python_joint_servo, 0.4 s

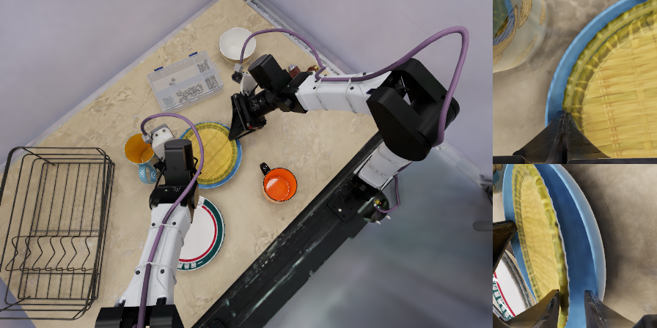R joints 5 100 52 -6 -38 37, 353 -152 64, 40 66 -64, -14 -64 -75, 22. L joints -42 117 77 -14 -20 -25, 389 20 36, 63 -11 -77, -18 -98 0, 0. Camera 139 -1 767, 18 -16 -97, -69 -72 -1
right.servo_j([0.087, 1.748, 0.899, -0.099, -0.672, 0.637])
right.gripper.move(0.022)
left.servo_j([-0.725, 2.039, 1.347, -0.253, -0.346, -0.430])
left.gripper.move(0.000)

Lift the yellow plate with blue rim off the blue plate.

right.servo_j([0.111, 1.789, 0.925, -0.037, -0.641, 0.675])
right.gripper.move(0.021)
left.servo_j([-0.725, 2.039, 1.347, -0.250, -0.345, -0.430])
